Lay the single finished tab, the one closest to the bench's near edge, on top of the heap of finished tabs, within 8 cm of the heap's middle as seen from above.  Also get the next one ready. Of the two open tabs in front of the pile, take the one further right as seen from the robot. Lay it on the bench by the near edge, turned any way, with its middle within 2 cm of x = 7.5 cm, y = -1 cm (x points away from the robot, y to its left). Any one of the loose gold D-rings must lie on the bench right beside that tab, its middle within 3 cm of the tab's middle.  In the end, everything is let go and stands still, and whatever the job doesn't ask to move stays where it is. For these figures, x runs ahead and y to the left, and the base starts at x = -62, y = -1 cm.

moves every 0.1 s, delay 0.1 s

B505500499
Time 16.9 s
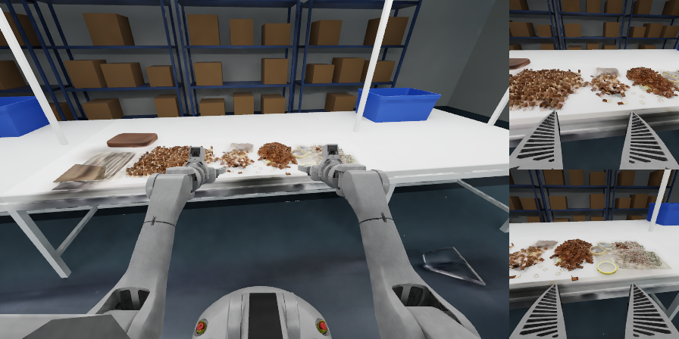C530 R562611440501542591600501499118e551592284 L452612441502542591600499498119e437593284 E500530

B510500500
B515499500
B519499500
B521499500
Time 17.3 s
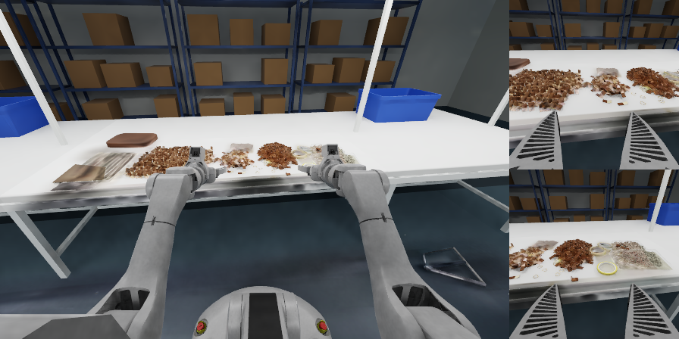C530 R562611441501542591600501499118e551592284 L452612442502542591600499498119e437593284 E500530

B522498500
B522498500
B522498500
B522498500
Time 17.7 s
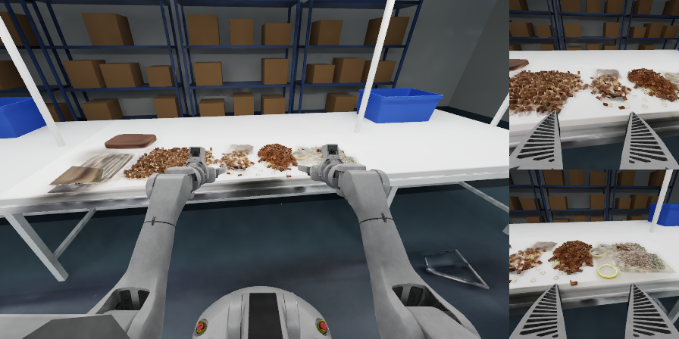C530 R561604441500542591600501499118e550586284 L451605442502542591600499498119e437586284 E500530

B522497500
B522497500
B522497500
B522497500
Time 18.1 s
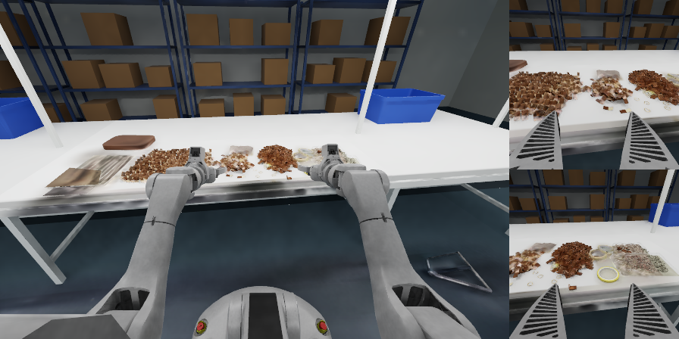C531 R565609439500542591600501500118e555591281 L455611438502542591600499499119e442592281 E500530

B522497500
B522497500
B522497500
B522497500
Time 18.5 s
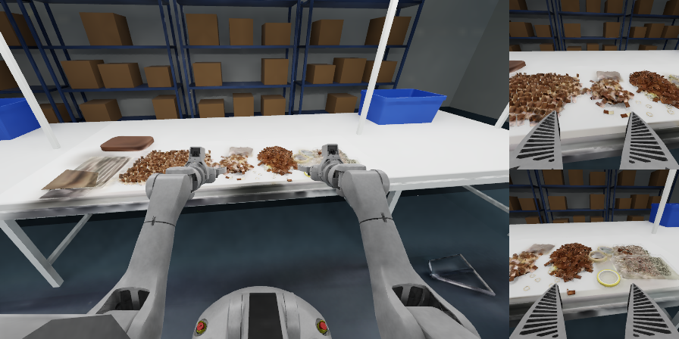C531 R562609440501542591600501499118e550590283 L452610441503542591600499497119e437591283 E500530

B522497500
B522497500
B523497500
B523497500
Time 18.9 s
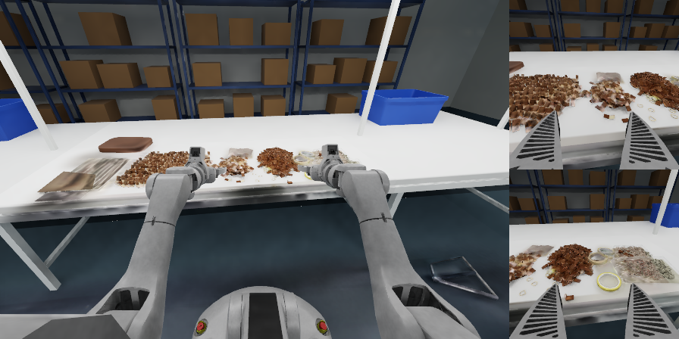C531 R565608444500542591600501500118e555590287 L455610443502542591600499498119e442591286 E500530

B523497500
B522497500
B522497500
B522497500
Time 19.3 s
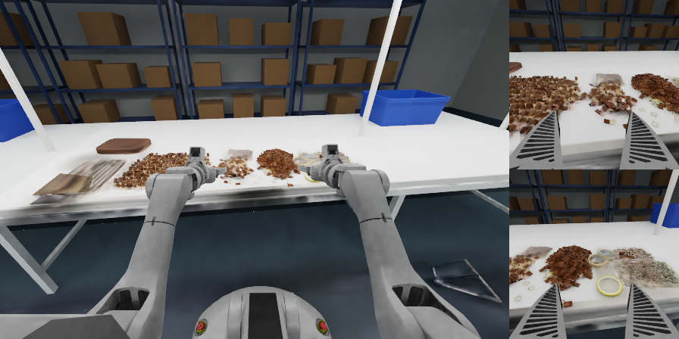C531 R563608441500542591600501500118e552590284 L453610441502542591600499498119e439591284 E500530

B522497500
B522497500
B522497500
B522498500
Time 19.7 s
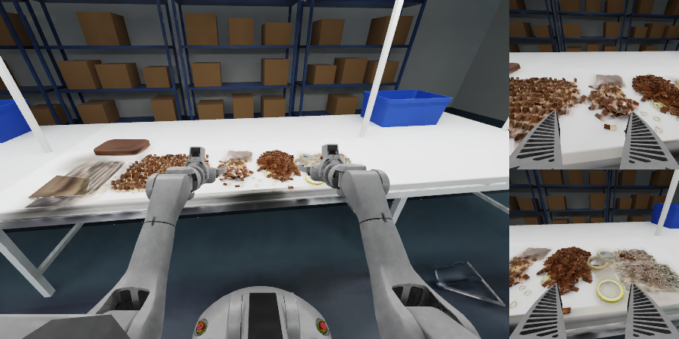C531 R564610441500542591600501500118e553592284 L453611441502542591600499498119e439592284 E500530

B522498500
B522497500
B522497500
B522497500
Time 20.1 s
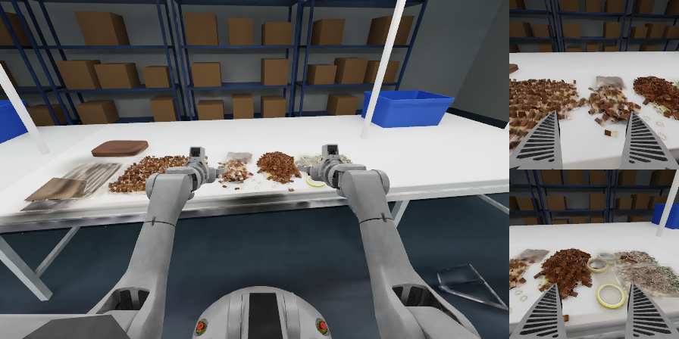C531 R560612443501542591600501499118e548594286 L450614444503542591600499498119e435595287 E500530

B523497500
B523497500
B523497500
B522497500
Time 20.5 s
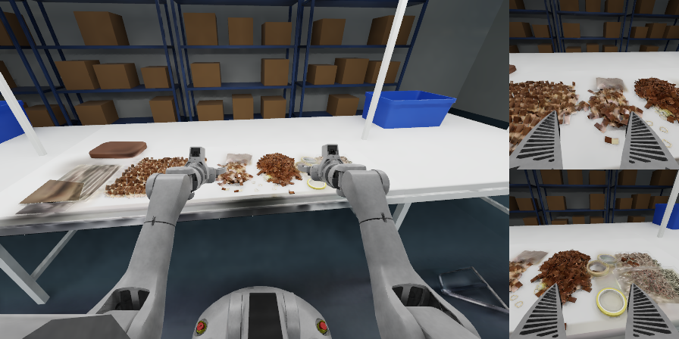C531 R563610443500542591600501500118e553592285 L453612442502542591600499499119e439593285 E500530

B522497500
B522497500
B522497500
B522497500
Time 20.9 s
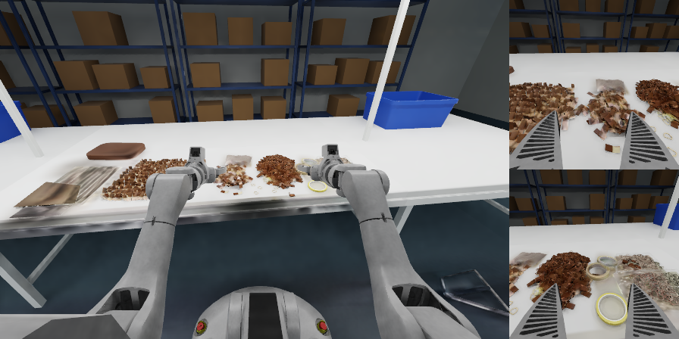C530 R564606445500542591600501500118e553587288 L454607445502542591600499498119e440588287 E500530

B522497500
B522497500
B522497500
B522497500
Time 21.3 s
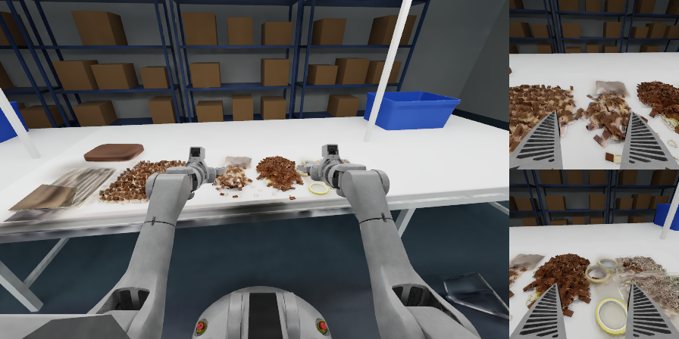C531 R562613440501542591600501499118e550595283 L451614441502542591600499498119e437595283 E500530

B522497500
B522497500
B523497500
B523497500
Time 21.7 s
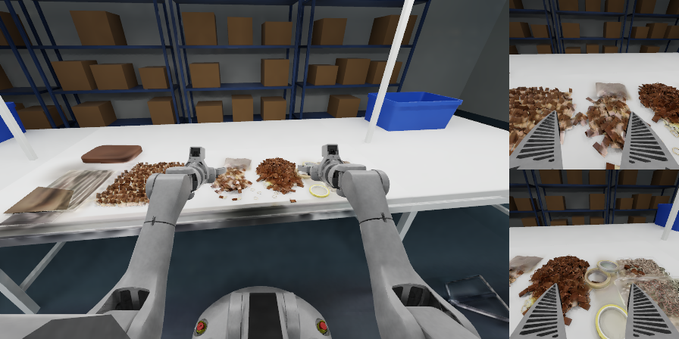C531 R563611442499542591600501501118e554593285 L453612441501542591600499499119e441593283 E500530

B523497500
B522497500
B522497500
B522498500
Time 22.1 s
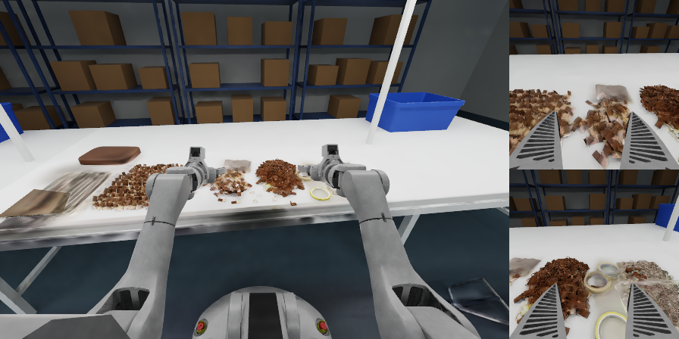C530 R562611436499542591600501501118e553592279 L452612435501542591600499499119e440593277 E500530

B522498500
B522497500
B522497500
B522497500
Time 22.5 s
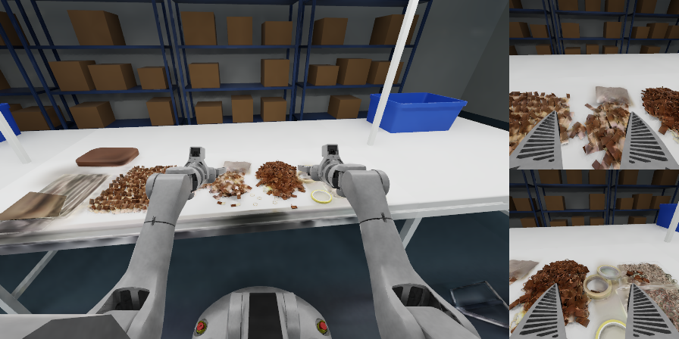C531 R558614441500542591600501499118e547596284 L448616441502542591600499498119e434597284 E500530

B522497500
B522497500
B522497500
B522497500
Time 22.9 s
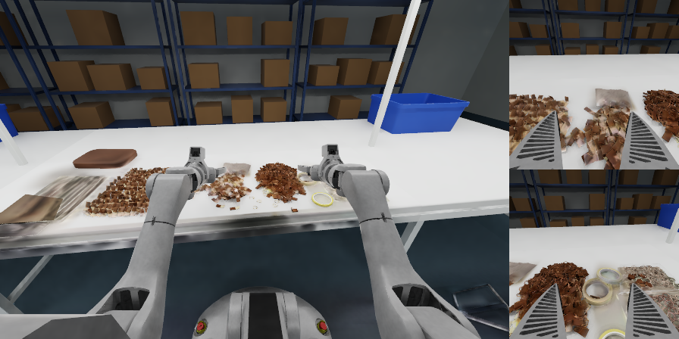C531 R562609442499542591600501501118e553591285 L452611441501542591600499499119e440592283 E500530

B522497500
B523497500
B523497500
B523497500
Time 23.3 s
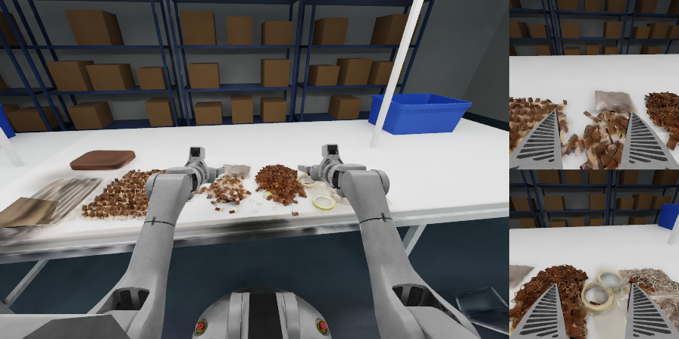C529 R563609442501542591600501498118e550591285 L453611443503542591600499497119e437592286 E500530

B522497500
B522497500
B522497500
B522497500
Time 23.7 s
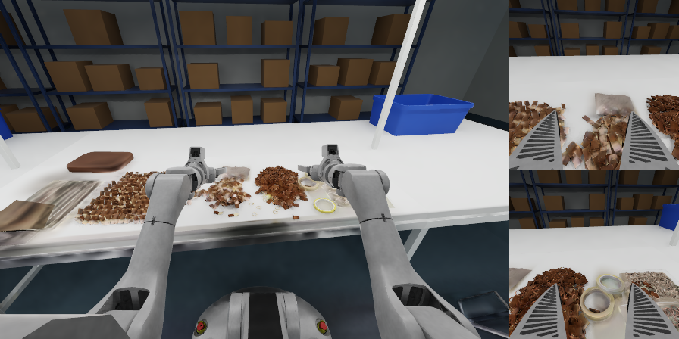C531 R564611440501542591600501499118e552593283 L454613441503542591600499497119e439594284 E500530

B522497500
B522497500
B522497500
B522497500
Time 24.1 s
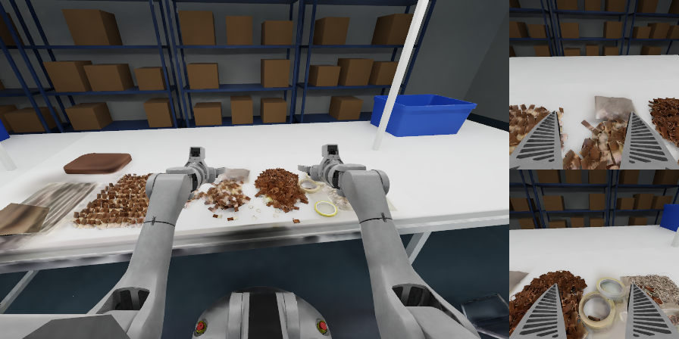C530 R563611442500542591600501500118e553593285 L453613442502542591600499499119e439594284 E500530

B522497500
B522497500
B522497500
B522497500
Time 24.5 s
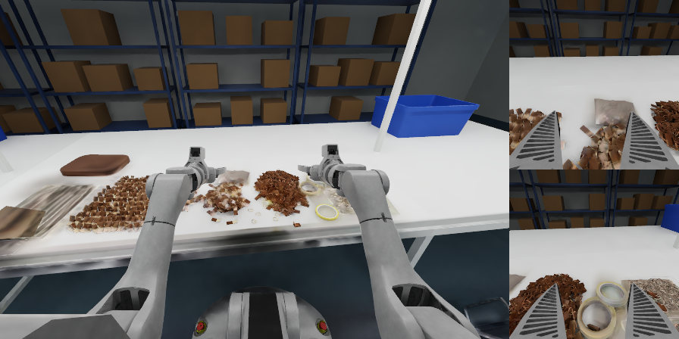C530 R562610442500542591600501500118e552592285 L452612441502542591600499499119e438593284 E500530

B522497500
B523498500
B523498500
B523498500
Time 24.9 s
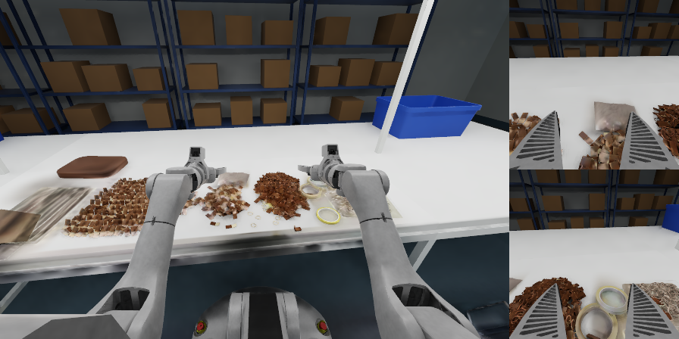C530 R562611444500542591600501500118e552593287 L452612443502542591600499499119e439593286 E500530

B522497500
B522497500
B522497500
B522497500
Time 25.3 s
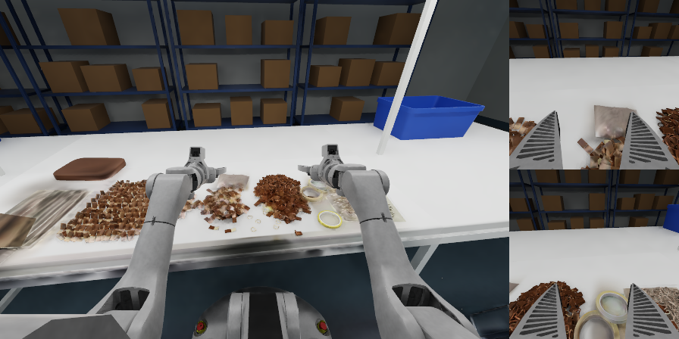C530 R561610440500542591600501500118e551591283 L451611440502542591600499498119e438592282 E500530

B522497500
B522497500
B522497500
B522497500
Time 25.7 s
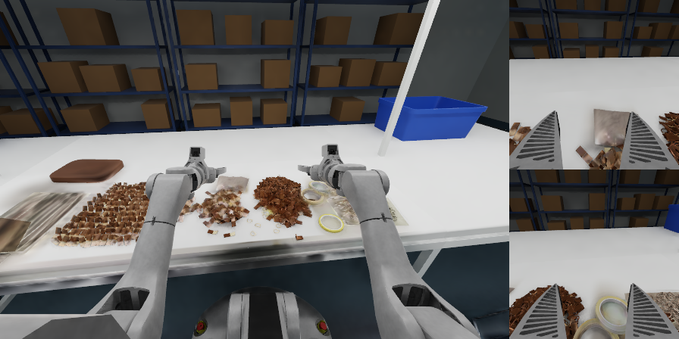C531 R564610440500542591600501500118e553592283 L454612440502542591600499498119e440593282 E500530

B522497500
B522497500
B522497500
B522497500
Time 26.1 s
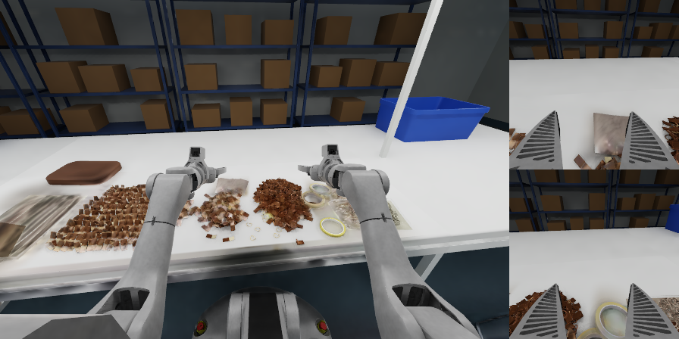C531 R562612438501542591600501499118e550594281 L452614439503542591600499498119e437595281 E500530

B523497500
B523497500
B523497500
B522497500
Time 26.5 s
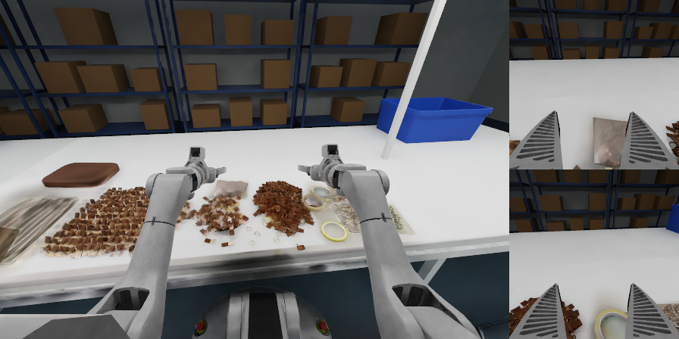C531 R566609443499542591600501500118e556591286 L456611442501542591600499499119e443591285 E500530

B522497500
B522497500
B522497500
B522497500
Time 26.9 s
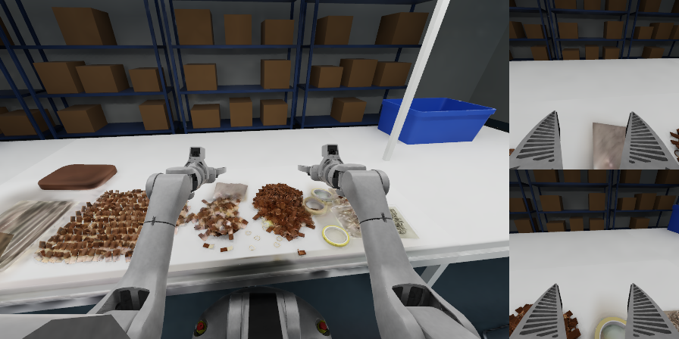C531 R562613441501542591600501498118e549594284 L452614442503542591600499497119e436595285 E500530

B522497500
B522497500
B522497500
B522497500
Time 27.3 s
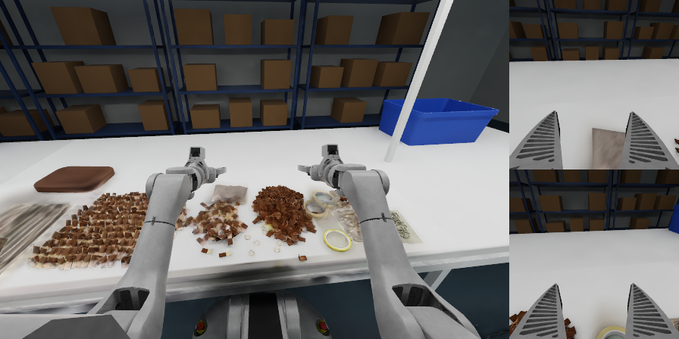C531 R564611441500542591600501500118e554593283 L453612440502542591600499499119e441593282 E500530

B522497500
B522497500
B522497500
B523497500
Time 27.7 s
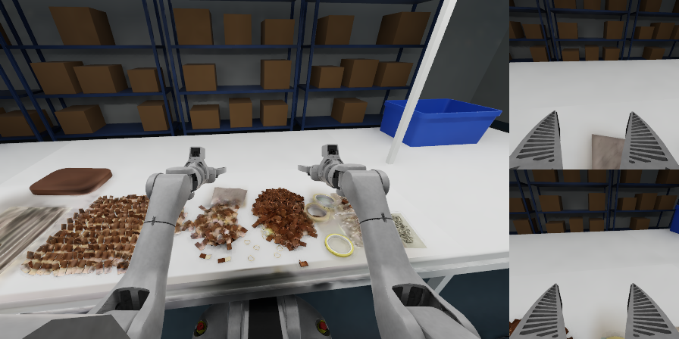C531 R560614440500542591600501500118e550596283 L450616440502542591600499498119e437597282 E500530

B518498500
B513498500
B508498500
hold
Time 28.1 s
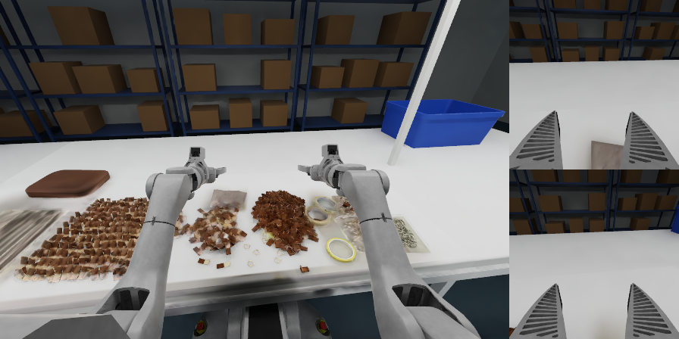C531 R565612440500542591600501500118e555594283 L455614440502542591600499498119e442594282 E500530

hold
hold
hold
R498501494498496497460 L502501494497503502460
R496501487495491494460 L503501487495507504460
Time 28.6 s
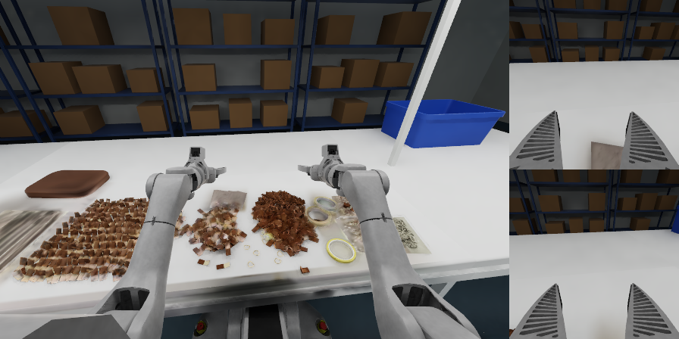C531 R565612439499542591600500501109e556594283 L456614439503543590600499497109e441594282 E500530

R496502477493488492460 L503498480493509506460
R497500472493487491460 L503498474492510508460
R495500468493486490465 L504497470492511508460
R495502464492486490489 L503498468492511508481
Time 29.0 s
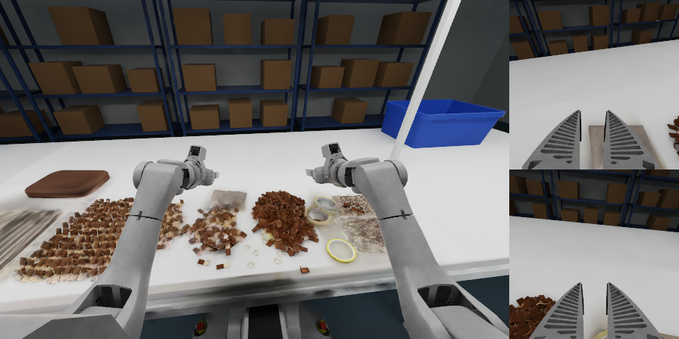C531 R562612430489551585598490519035e567595282 L458614430511552585598507484034e433592283 E500530

R499502477495492494500 L500498480495506505500
R499501478495492494500 L500498480495506505500
R492503469493487492500 L506499472492509506500
R498499479495491493500 L501498481495506505500
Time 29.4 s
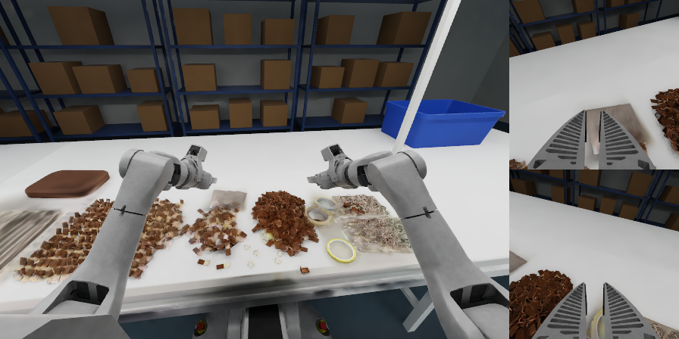C531 R559613418481560578592484535030e580594281 L462614419517561578595511470023e423586284 E500530

R500497480496492493500 L493499480494505508500e444449510
R493499471494488492500 L496498471491508509500e444437512
R498498480496492494500 L491497477493506508500e457447509
R503497481496493492500e552464509 L489496474493507509500e463447507
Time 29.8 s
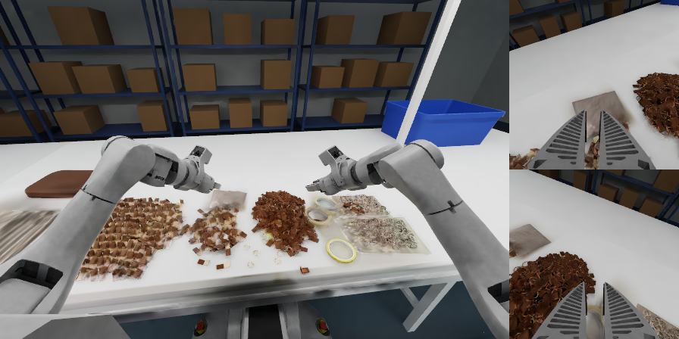C531 R556614407475567570584479550030e594589281 L466616410521568570590514460023e407573286 E500530

R499498473494489490500e554455512 L491495473493508509500
R507494481496492491500e541464509 L493493486497505506500
R511489487498493491500 L495493485497506506500e486466505
R496496474495488491500 L504499472493509507500e486455508
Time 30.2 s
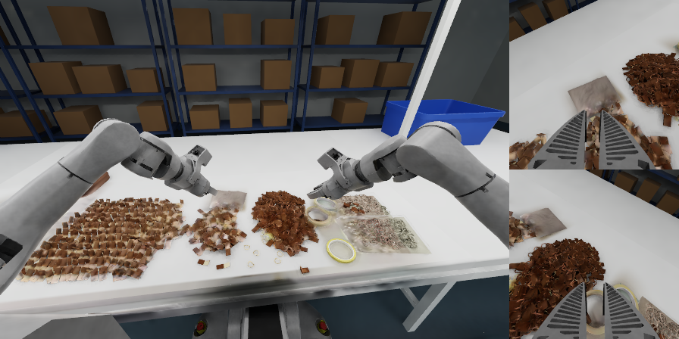C531 R554616397474575561574476562030e610577284 L465616399521576561584518449023e397557289 E500530

R500494483497492494500 L496492488497505505500
R502493485497492494500 L496488491498505505500
R493500472494488492500 L504498475494509506500
R498494485497492494500 L501495484496507505500
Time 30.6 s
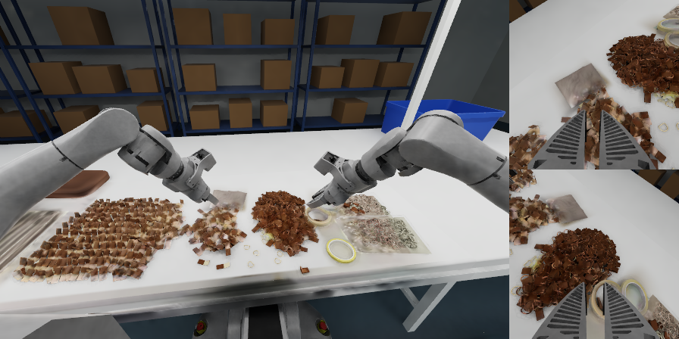C531 R551617386472582550561475575030e617567286 L467617389522583551576518438023e394544291 E500530

R500491487498492494500 L500492486497506505500e497466507
R494499474495488492500e511468510 L505497475494509506500e500460510
R497494485498492494500e509473509 L501488491498506504500
R498487491499491495500 L502488491498506504500
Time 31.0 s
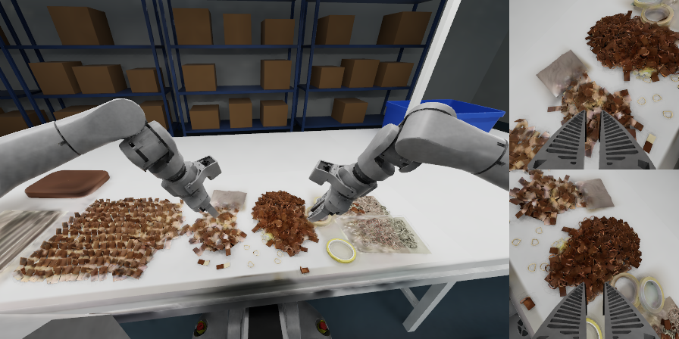C531 R549619375474588539548476585030e621558289 L469619378520589541567518428023e393531295 E500530

R493498476495487492500 L505501474493509506500
R494492487498492495500 L504496485496506504500
R494493488498492495500 L505492490498506504500
R493504475495488492500e498478514 L507503475493510506500e511469514
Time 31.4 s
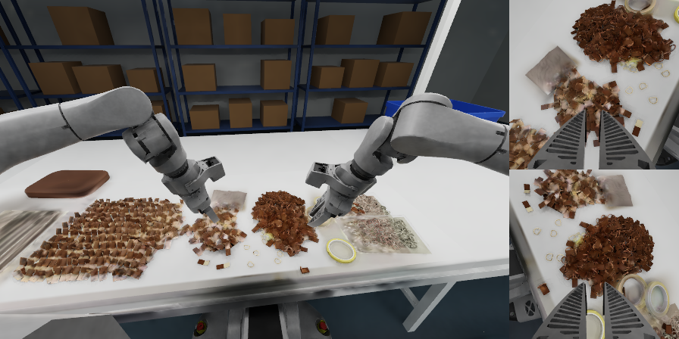C531 R547620367477593530534479592030e622550292 L470620370518593532559516421023e395522298 E500530

R494497486497491495500e499479512 L507496486496507504500
R492493493499491495500 L507493495499507504500
R491505479495487492500 L508507478494509505500
R492502486497491495500 L505503486496507504500
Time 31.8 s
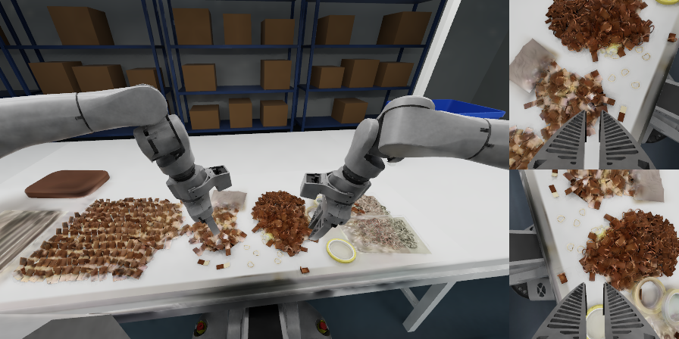C531 R545624356483597519518484597030e621544297 L473623360514597521548512413023e399515303 E500530

R492502492498491496500 L505505491497507504500
R493513485496489494500 L504514486495508505500e519488515
R492509489497491495500 L505511488495507505500e518487514
R494508496498492495500e490484516 L506507498497506504500
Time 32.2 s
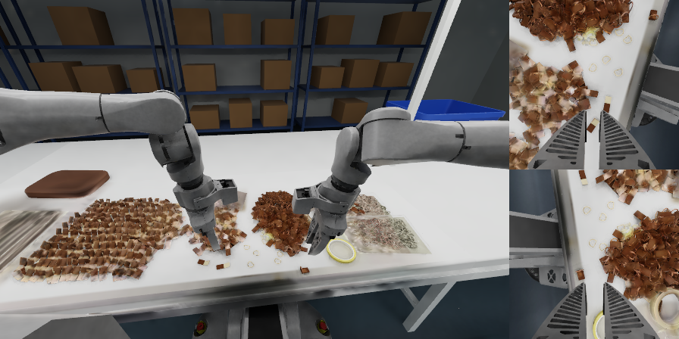C531 R543628349489599510503490599030e618541302 L474628352509599512538507408023e405511308 E500530

R496511498497492495500e489483515 L504510499497506503500
R495504505499493497500 L502511496496505503500
R496504503499494497500 L502509497497504503500e518485509
R498504501499496498500 L502506499498503502500e517481507
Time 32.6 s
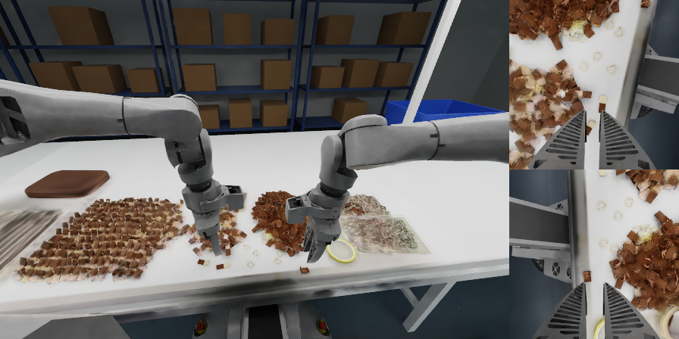C531 R542633346494600505492495600030e614537307 L474633350505600505530504405023e411509313 E500530

R498503503499496498500 L505499507500503501500
R500505503498496497500e493489508 L502502506499503501500
R499504503499496498500 L501505502498503502500
R498501506500496498500 L501504502498503502500e519483506
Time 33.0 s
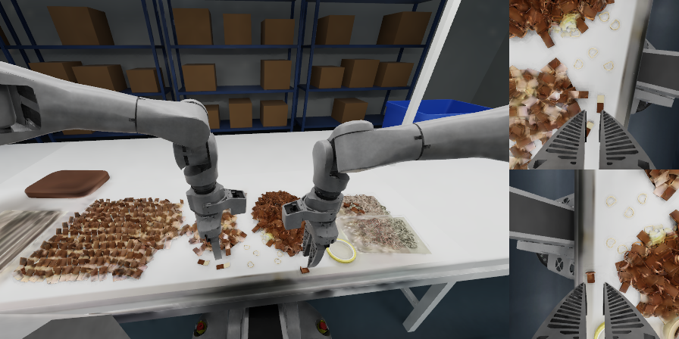C531 R542636345498600501487499599030e611535309 L475635350502600502526501403023e417504316 E500530

R499503504499496498500 L501505502498503502500e521480505
R499502503499497498500 L505497508
R499500503 L504497505
R500499504 L501499502
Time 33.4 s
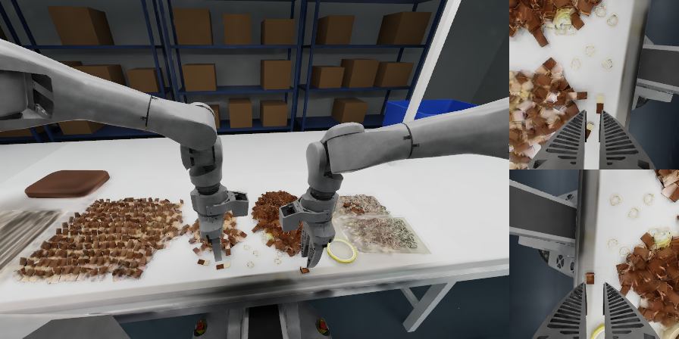C531 R541638345500600499483501598030e609534311 L475637350500600500523500403023e423500317 E500530

R501499503
R501498503
R500498503
R500499502
hold
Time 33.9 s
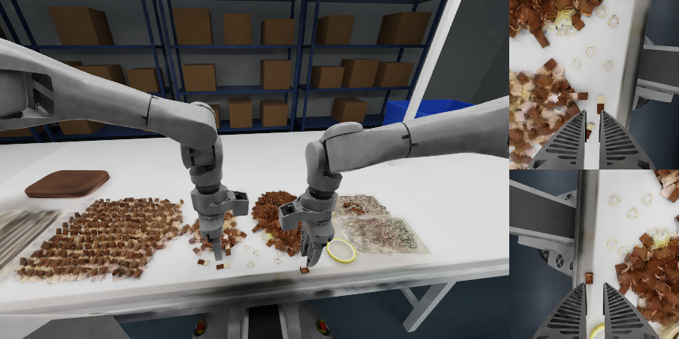C531 R541638346500600500482500598030e609534312 L475637350500600500523500403023e423500317 E500530

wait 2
R494504493500499500500
R488508486500497500500
R491513487
R496516493 Le508487500
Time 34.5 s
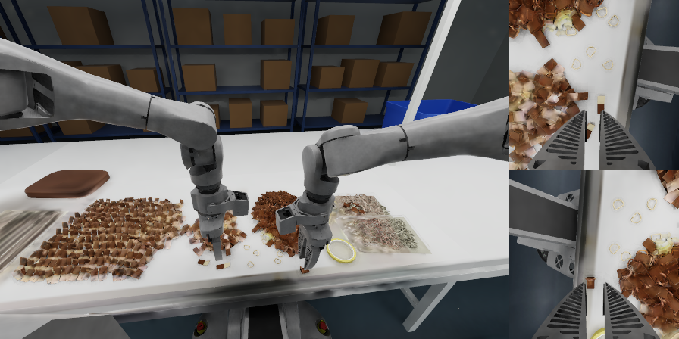C531 R539640344500600500479500598030e608535312 L475637350500600500523500403023e424499317 E500530

R499513497 Le510485500
R500511497 L503495506
R500507498499500500495
R500504498499500500495e500497501 L497502498
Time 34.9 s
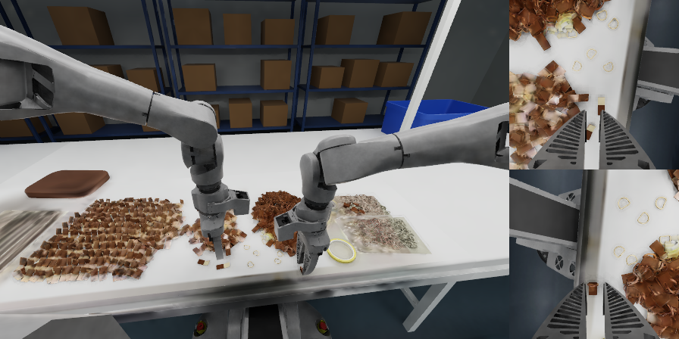C531 R539643343501600500480500598029e607537312 L476636351500600500523500403023e425497317 E500530

R499502498500500500492e500496501 L499502499
R498499501501500501492
R499499499500500500492
R500500498499500500492
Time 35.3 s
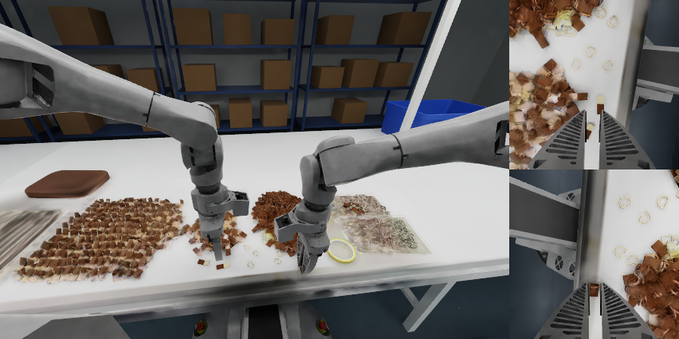C531 R539644343500600500480500598019e607537313 L475637350500600500523500403023e426497317 E500530

R500500499500500500495
R500500500500501500495
R500492501500501500506
R500484503
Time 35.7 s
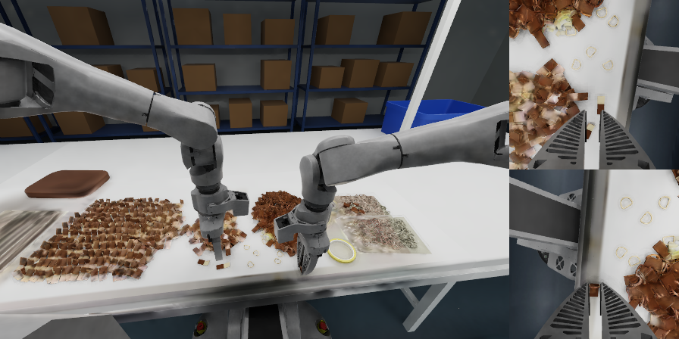C531 R538644343500600500480501598019e607536313 L475637350500600500523500403023e426496317 E500530

R498475512 L501500499e507491499
R497471520502500500500 L501500498e508490499
R495477520 L503497503
R494482524502499501500 L502500498
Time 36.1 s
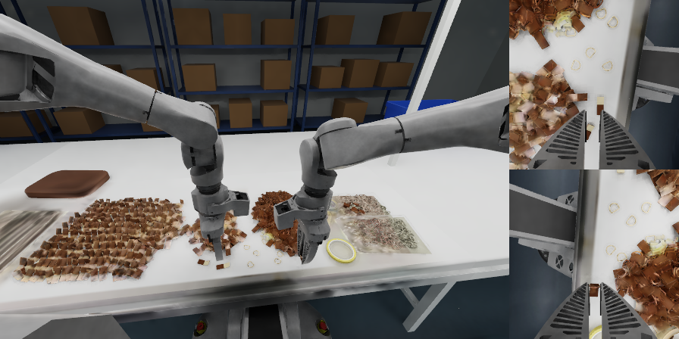C531 R538635347501600500481500598019e606531314 L476637350500600500523500403023e428495317 E500530

R493483531502500501500e491483507 L503502496
R494482536503500500500e488482509 L503502496
R496488523 L501502495e507493500
R496492523502499500500 L501502495e508493500
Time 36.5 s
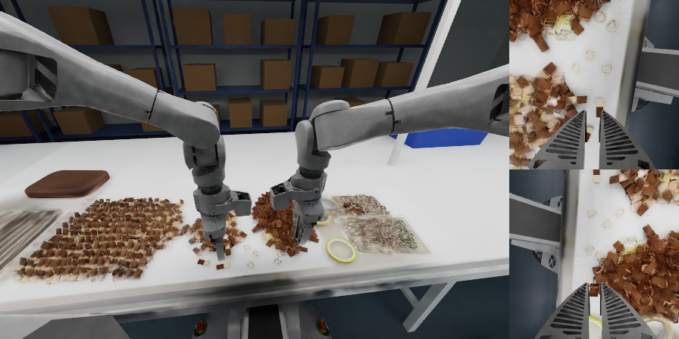C531 R536629358500600503481497598019e602525317 L477637350500600500523500403023e429494318 E500530

R495494531502500500500 L503500499
R493493538 L503502497
R495496523 L502502497
R496498523502499500500 L501503496
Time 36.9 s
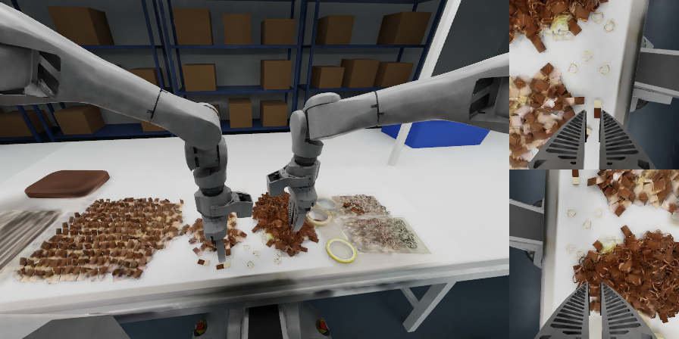C531 R534626369500600505481495598019e598524319 L478637349500600500523500403023e431493318 E500530

R495499531503499500500 L501504496
R494500536 L502505495
R496503520 L502504496e506496501
R496505517501500499500 L501504496500501500500e507496501
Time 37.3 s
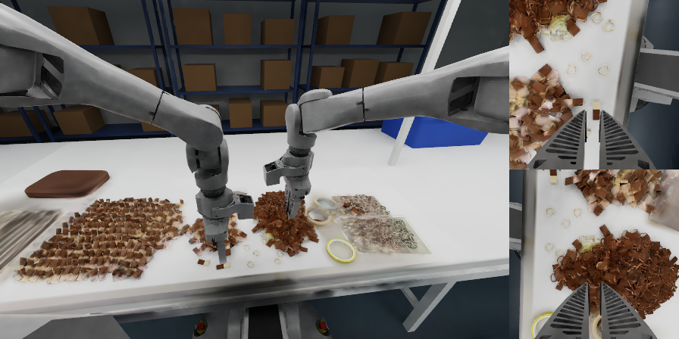C531 R532625381500600508480492598019e593524321 L479638348500600500523500403023e431493318 E500530

R496506519 L501502499
R496506519501499500500 L501503498
R497506515e490499503 L500504497
R498505510e491497503 L499504497
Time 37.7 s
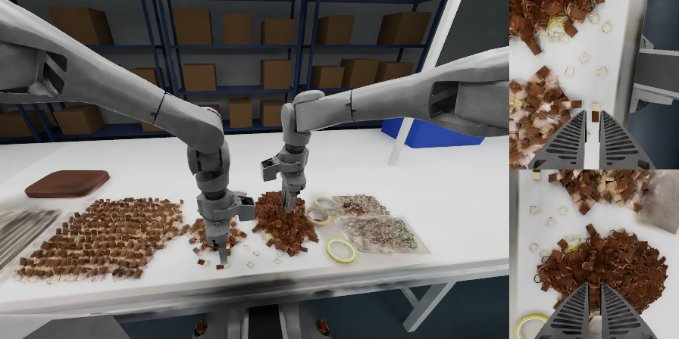C531 R531626388500600510480491598019e588526323 L479639348500600501522501402023e433493318 E500530

R496500512502500500500 L499503497
R497500511 L499503497
R499502508 L499503497
R499504506 L499503497
